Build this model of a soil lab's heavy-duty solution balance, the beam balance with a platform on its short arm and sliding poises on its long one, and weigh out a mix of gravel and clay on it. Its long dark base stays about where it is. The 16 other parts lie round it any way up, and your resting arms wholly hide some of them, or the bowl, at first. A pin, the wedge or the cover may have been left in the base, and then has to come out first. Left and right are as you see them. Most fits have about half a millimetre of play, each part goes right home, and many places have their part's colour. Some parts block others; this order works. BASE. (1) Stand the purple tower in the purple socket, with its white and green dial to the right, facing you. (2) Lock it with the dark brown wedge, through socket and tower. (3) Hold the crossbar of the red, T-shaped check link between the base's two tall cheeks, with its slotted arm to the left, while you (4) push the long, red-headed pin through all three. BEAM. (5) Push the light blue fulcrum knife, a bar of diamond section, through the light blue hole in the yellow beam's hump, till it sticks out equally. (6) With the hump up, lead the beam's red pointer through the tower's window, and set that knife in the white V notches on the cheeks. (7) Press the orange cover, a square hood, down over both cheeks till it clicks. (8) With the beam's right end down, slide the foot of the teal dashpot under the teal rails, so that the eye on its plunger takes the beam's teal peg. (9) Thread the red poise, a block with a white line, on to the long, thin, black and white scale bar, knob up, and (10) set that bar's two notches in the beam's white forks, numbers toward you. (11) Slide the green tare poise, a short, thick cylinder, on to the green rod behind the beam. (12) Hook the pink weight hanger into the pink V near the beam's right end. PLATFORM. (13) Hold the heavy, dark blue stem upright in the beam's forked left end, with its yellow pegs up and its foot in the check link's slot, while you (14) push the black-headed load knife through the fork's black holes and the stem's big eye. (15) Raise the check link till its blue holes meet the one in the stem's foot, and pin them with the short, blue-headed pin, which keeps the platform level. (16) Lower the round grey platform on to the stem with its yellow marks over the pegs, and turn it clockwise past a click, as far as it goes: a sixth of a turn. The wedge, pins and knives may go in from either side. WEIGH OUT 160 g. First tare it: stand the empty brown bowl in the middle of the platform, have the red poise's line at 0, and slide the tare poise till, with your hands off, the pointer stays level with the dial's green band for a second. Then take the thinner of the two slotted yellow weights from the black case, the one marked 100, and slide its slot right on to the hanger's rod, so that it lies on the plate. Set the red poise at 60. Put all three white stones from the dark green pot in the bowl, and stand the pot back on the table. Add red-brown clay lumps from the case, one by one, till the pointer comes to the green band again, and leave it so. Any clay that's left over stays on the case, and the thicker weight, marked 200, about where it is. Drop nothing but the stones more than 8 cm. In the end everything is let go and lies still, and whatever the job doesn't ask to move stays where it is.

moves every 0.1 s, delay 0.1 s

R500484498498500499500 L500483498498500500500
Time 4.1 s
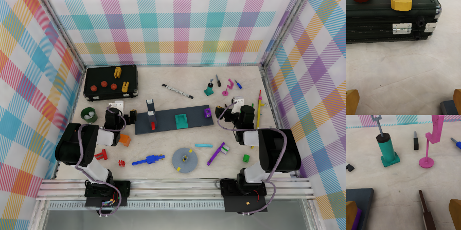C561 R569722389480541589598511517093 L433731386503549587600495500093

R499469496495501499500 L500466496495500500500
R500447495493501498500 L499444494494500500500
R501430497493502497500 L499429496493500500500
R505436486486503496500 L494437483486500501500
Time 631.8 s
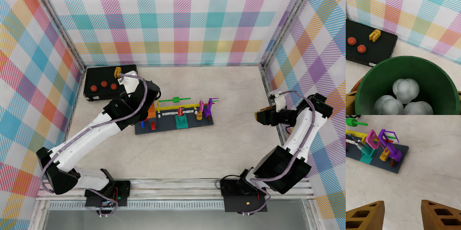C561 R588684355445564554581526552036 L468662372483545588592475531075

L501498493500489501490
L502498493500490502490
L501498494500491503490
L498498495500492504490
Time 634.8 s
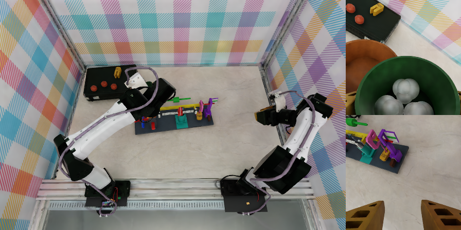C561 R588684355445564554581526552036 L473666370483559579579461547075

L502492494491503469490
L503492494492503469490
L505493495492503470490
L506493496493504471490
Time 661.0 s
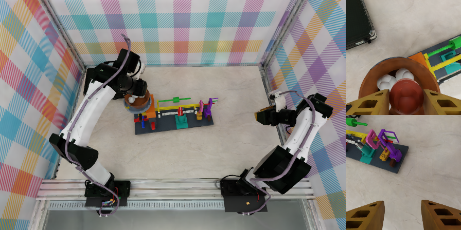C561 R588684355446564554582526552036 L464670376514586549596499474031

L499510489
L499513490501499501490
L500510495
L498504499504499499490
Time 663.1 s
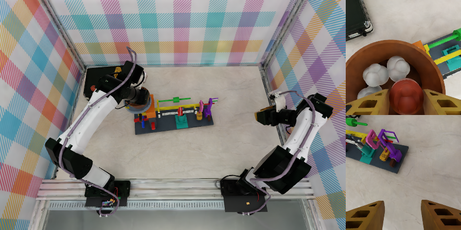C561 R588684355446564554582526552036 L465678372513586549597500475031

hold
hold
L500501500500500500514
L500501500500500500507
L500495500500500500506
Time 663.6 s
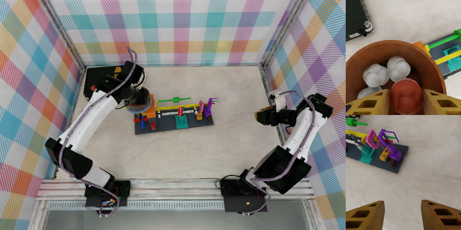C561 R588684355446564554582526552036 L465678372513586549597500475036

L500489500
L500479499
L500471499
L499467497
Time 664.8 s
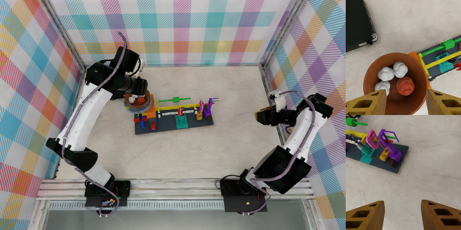C561 R588684355446564554582526552036 L465662372514584552597499475038

L500504498497500501500
hold
hold
hold
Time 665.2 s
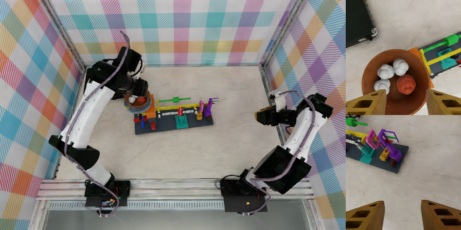C561 R588684355446564554582526552036 L465664372512586549597500475038

hold
hold
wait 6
L489503510501496499510
L478508519501491498510
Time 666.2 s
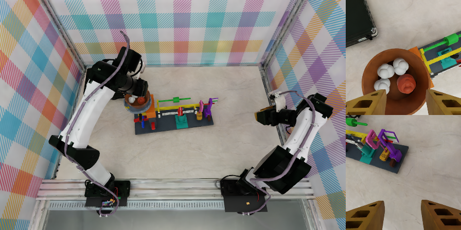C561 R588684355446564554582526552036 L465664372512586549597500475040

L476509521501490498505
L471513526502488498500
L471515529503487497500
L468517532503486497500
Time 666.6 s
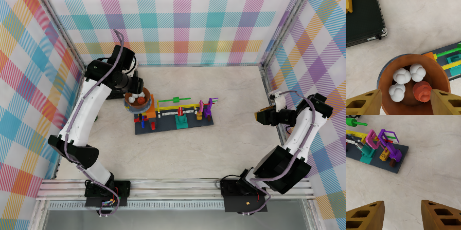C561 R588684355446564554582526552036 L457666377508586550599500485047

L466516534503485496500
L466515536504485496500
L467519537503485496500
L467523538502485497500
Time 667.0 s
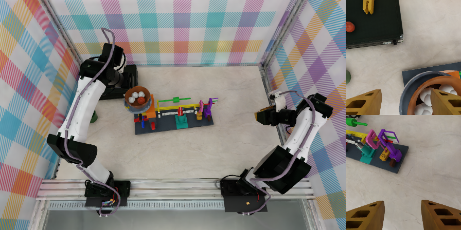C561 R588684355446564554582526552036 L446669385501585553600498500047

L467525538501485497500
L466524537502485496500
L476519528501489497500
L476520527502489497500
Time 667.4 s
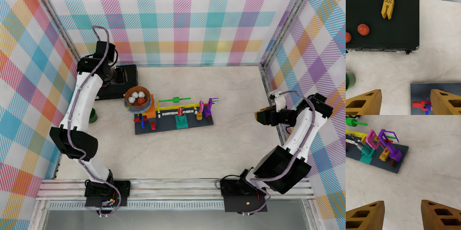C561 R588684355446564554582526552036 L436674394495584553599496515047

L474522528501488498500
L466526532501486498500
L464533533500486499500
L465534532501487499500
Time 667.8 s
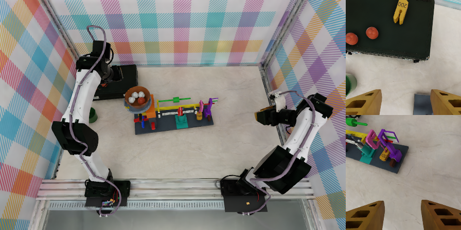C561 R588684355446564554582526552036 L429680400491585552597495525047

L466533531501488500500
L466537528501488501500
L466542526499488502500
L466545525498488503500
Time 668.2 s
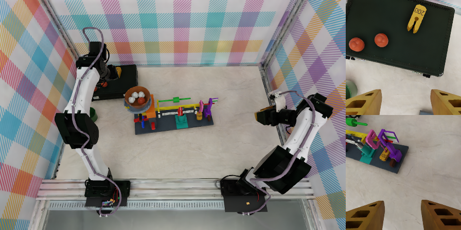C561 R588684355446564554582526552036 L421688408487585551594494534047

L466545524498489504500
L466542522498489504500
L468537519499490504500
L472531516500491503500
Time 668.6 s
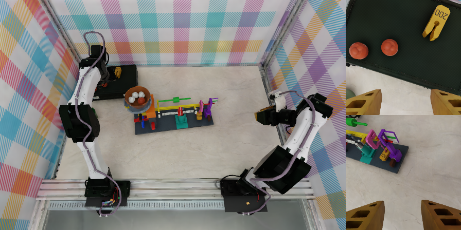C561 R588684355446564554582526552036 L414700414482587546591497542047

L477521512501493503500
L480519511501494503500
L481519510501495503500
L482521509500495502500
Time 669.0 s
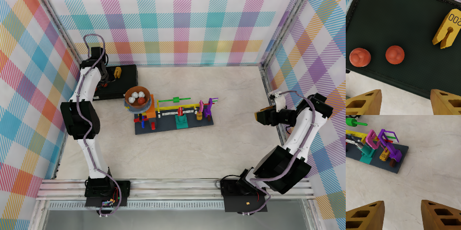C561 R588684355446564554582526552036 L411704417479586546589497545047

L482522508499495502500
L482522507499495502500
L482520507499496502500
L483518507500496502500
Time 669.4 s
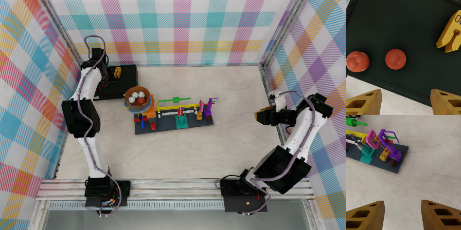C561 R588684355446564554582526552036 L410708419479587545589498546047

L483517507500496502500
L484515506500496502500
L485514505500496502500
L486512504500496502500
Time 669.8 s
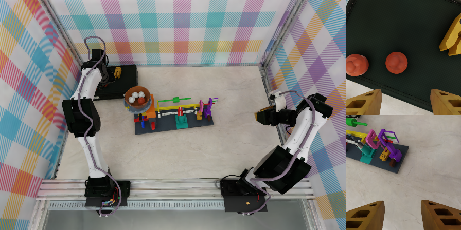C561 R588684355446564554582526552036 L409709420478587545589498546047

L486511504500496502500
L486510503500496502500
L486511503500496502500
L488510502500497502500
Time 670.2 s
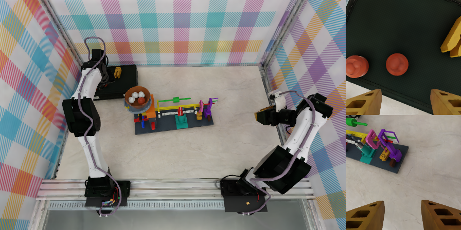C561 R588684355446564554582526552036 L407710420477586545588498548047

L492507501
L497504500
L500504498
L501505497
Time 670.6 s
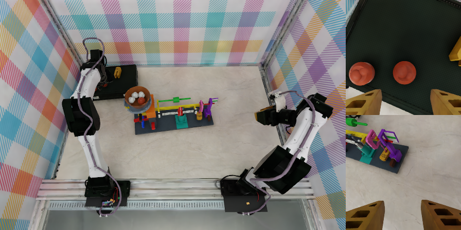C561 R588684355446564554582526552036 L405711421475585546587499549047

L501505497
L501502498
hold
hold
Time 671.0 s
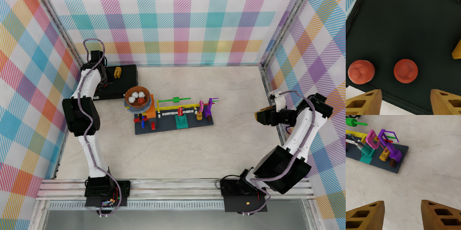C561 R588684355446564554582526552036 L405712421475586545587500549047

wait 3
L499505503
L497511506
L496515509
L495516510
L495511510
L495505509
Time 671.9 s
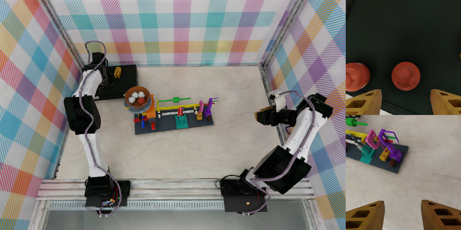C561 R588684355446564554582526552036 L404718422475587543587500550047

L496502509
L496501509
L496503509
L497505509
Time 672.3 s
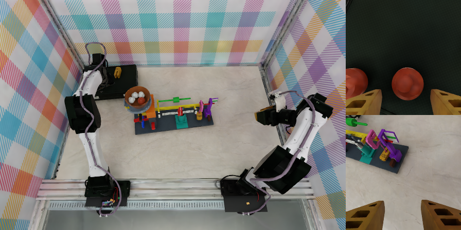C561 R588684355446564554582526552036 L403720423475587543586500550047

L497502508
L498499507
L499496507
L499495506
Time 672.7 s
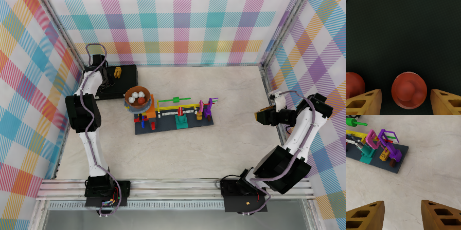C561 R588684355446564554582526552036 L403722424475587542586500551047

L499495506
L499495506
L500495505
L501496504
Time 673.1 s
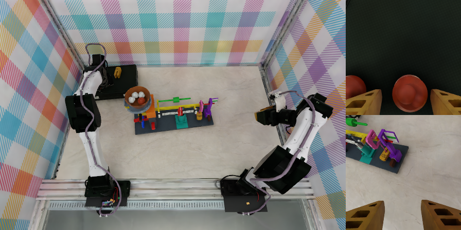C561 R588684355446564554582526552036 L402722424474586543587501550047

L502498502
L502499501
L502499501
hold
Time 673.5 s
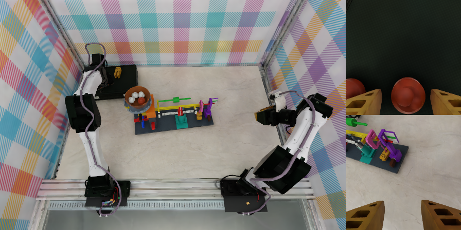C561 R588684355446564554582526552036 L402721425475586544587500549047

hold
hold
hold
hold
L501501499500499500460
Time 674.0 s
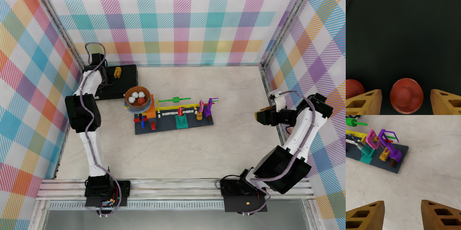C561 R588684355446564554582526552036 L402721425475586545587499549047

L501501499500499500460
L500501499499499500470
L500501499499499500470
L500501499500499500470
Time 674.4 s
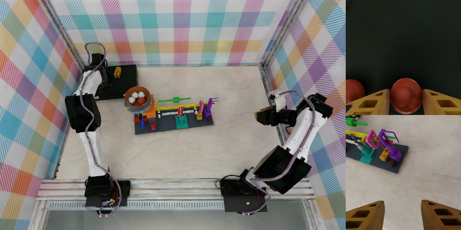C561 R588684355446564554582526552036 L402721426475586545587499549031

hold
L500501498
L500501498
L500501498
L500501498
L500501498
L500501498
hold
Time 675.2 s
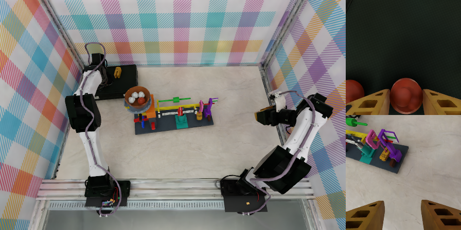C561 R588684355446564554582526552036 L402721426475586545587499550031

L500501498
L500501498
L500501498
L500501497
L500501497
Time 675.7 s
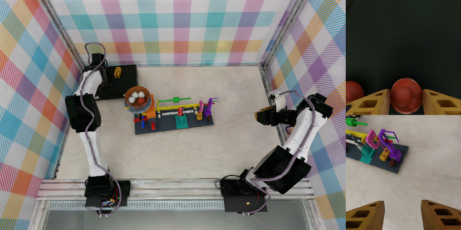C561 R588684355446564554582526552036 L402721426475586545587499550031

L500501497
L501488498
L502476499
L510461492498503500490
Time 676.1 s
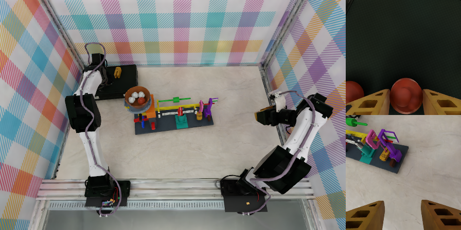C561 R588684355446564554582526552036 L402721425475586545587499550031

L516448488500506500490
L524443480501508500490
L531434476503510500490
L536424473505513501490
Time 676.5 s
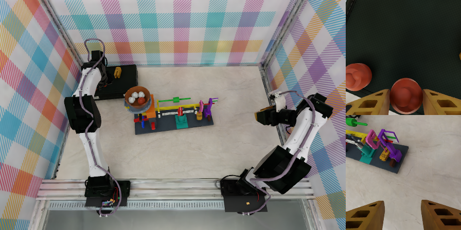C561 R588684355446564554582526552036 L405714421476588541588501548031

L537425468504514500490
L538431464502515500490
L538436461500515500490
L540435461500515499490
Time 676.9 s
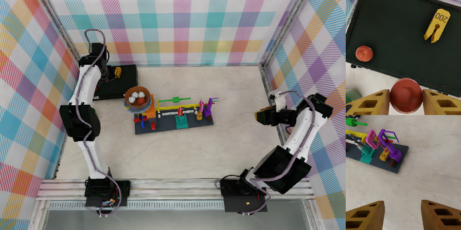C561 R588684355446564554582526552036 L415694412480586546592501539031

L542431461502516499490
L530443471503512498490
L527453470503512498490
L527462469502511498490
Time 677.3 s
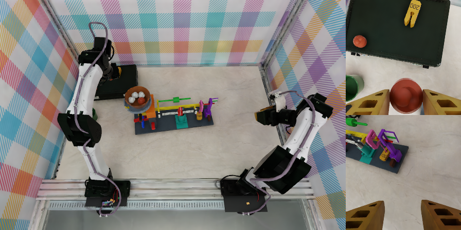C561 R588684355446564554582526552036 L426680403485587548596501528031

L529465469502512499490
L535467466503514499490
L536470464504514498490
L533477463503514498490
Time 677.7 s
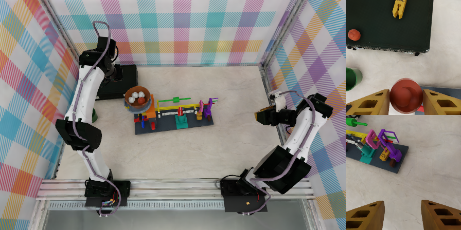C561 R588684355446564554582526552036 L434674396489587548598501519031

L532483466502513498490
L529487470502512498490
L528489473502511498490
L527489474503511498490
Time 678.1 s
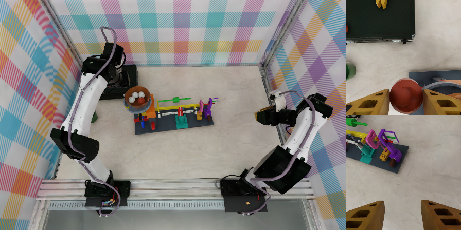C561 R588684355446564554582526552036 L443673386494587549600502509031

L526486475504510498490
L525485476504510497490
L525483478505509497490
L523486478505508497490
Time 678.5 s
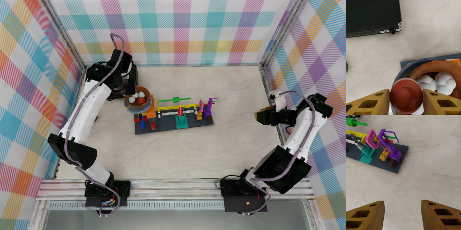C561 R588684355446564554582526552036 L452673377500588548600502497031

L523488478504507497490
L515487486505505497490
L510490491505503497490
L507494494505502498490
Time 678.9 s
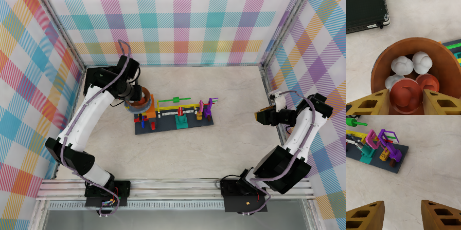C561 R588684355446564554582526552036 L458674372503588547600501491031

L507497496506502497490
L507495500507502497490
L505489504508501496490
L506487506509500496490
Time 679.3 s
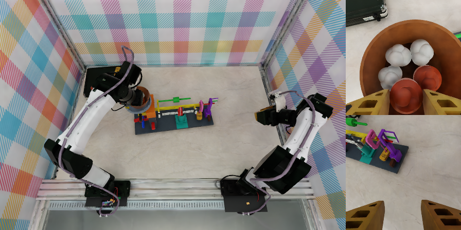C561 R588684355446564554582526552036 L458678369503589545599502489031

L506489506508500496490
L505490505507501497490
L504491505507501497490
L503492505507501497490
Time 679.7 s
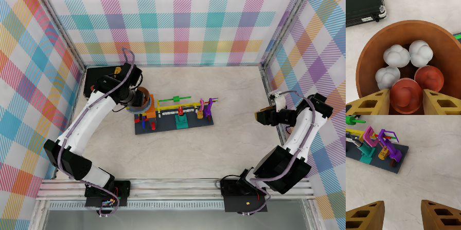C561 R588684355446564554582526552036 L459680369504589546599502489031

L503492504507501497490
L503490504507501497490
L503489504506501498490
L503489504505501498490
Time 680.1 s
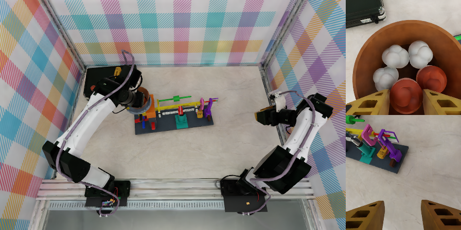C561 R588684355446564554582526552036 L459681369505588548599501489031

L503489504504501498490
L503489504504501498490
L503490504504501499490
L503490503504500499490
L502490503504500499490
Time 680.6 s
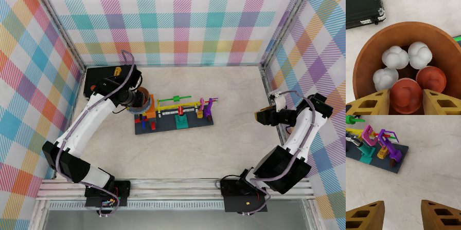C561 R588684355446564554582526552036 L459681369505587549599500489031

L502491502503500499490
L501491502503500499490
L500493502
L500495501
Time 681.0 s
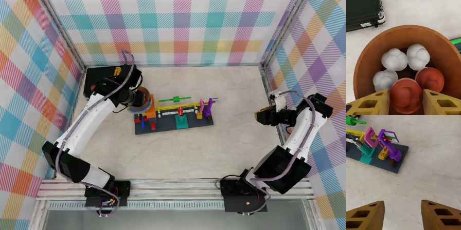C561 R588684355446564554582526552036 L459679370505586550599500489031

L500498500
hold
hold
hold
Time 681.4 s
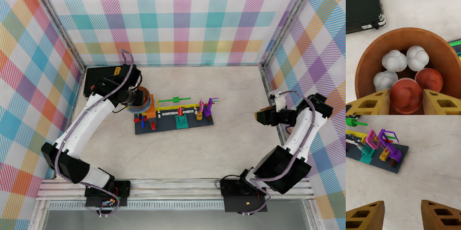C561 R588684355446564554582526552036 L459678370506586551599500489031

hold
L500500500500500500514
L500500500500500500507
L500495500500500500506
L500490499
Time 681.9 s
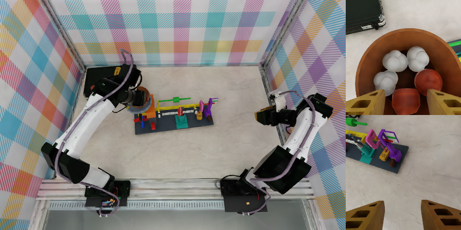C561 R588684355446564554582526552036 L460678370506585552599500489039

L500481499
L498479496497500501500
L497478494494500503500
L496481494491500505500
